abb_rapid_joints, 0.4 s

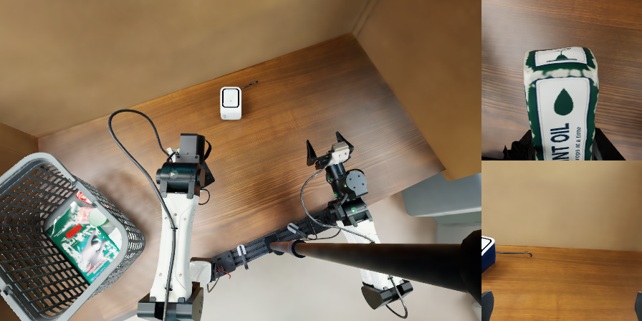R joints -3 1 1 1 4 -6, 244 -279 205, 99 -14 2, -14 -98 12, 101. L joints -24 82 87 -83 -9 -31, 259 166 247, 26 5 -97, 13 -99 -2, 35. Camera 52 100 936, 30 -12 -95, -37 -93 0
T_ROB_R: MoveAbsJ [-3.4,1.0,0.6,1.3,4.3,-6.3], vmax, fine, tool0;
T_ROB_R: g_MoveTo 101.0;
T_ROB_L: MoveAbsJ [-23.7,81.9,87.2,-83.4,-9.2,-30.7], vmax, fine, tool0;
T_ROB_L: g_MoveTo 35.2;

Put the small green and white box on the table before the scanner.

T_ROB_L: MoveAbsJ [-39.7,95.6,86.6,-76.5,-7.6,-46.7], vmax, fine, tool0;
T_ROB_L: g_MoveTo 0.0;
